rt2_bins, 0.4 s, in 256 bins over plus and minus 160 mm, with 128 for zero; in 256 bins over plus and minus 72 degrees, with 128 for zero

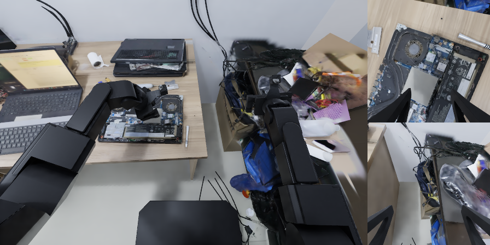R 614 -278 157, 85 -11 -51, -3 -99 15, 99. L 584 141 118, 27 -36 -89, -93 -34 -14, 55. Base. Camera 218 27 655, 50 0 -87, 0 -100 0

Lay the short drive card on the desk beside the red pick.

0 128 128 128 128 128 128 2 131 93 115 135 143 94 142 128 128 128
